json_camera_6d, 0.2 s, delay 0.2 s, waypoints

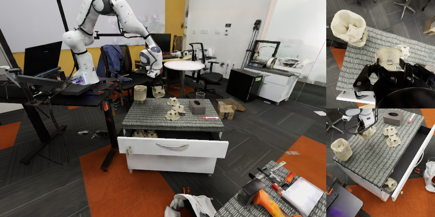R -42 -170 1215, 2 66 75, 98 -17 12, 72. Camera 598, 0 -88 -47
{"arm": {"position": [-0.042, -0.170, 1.215], "rotation": [-0.206, -0.731, 0.650, 0.978, -0.169, 0.120], "gripper": 0.072}}

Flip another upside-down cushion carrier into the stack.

{"arm": {"position": [-0.053, -0.183, 1.208], "rotation": [-0.192, -0.780, 0.596, 0.981, -0.174, 0.089], "gripper": 0.071}}
